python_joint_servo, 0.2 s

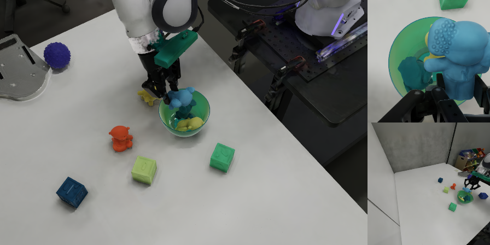R joints -46 39 33 -121 6 143 47, 529 -37 140, -6 45 -89, 94 34 10, 38. Camera 858 491 1042, -29 -42 -86, -82 58 0
arm.servo_j([-0.805, 0.682, 0.575, -2.117, 0.112, 2.493, 0.824])
arm.gripper.move(0.038)

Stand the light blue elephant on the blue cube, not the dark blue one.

arm.servo_j([-0.969, 0.746, 0.615, -2.059, 0.196, 2.357, 0.668])
arm.gripper.move(0.000)
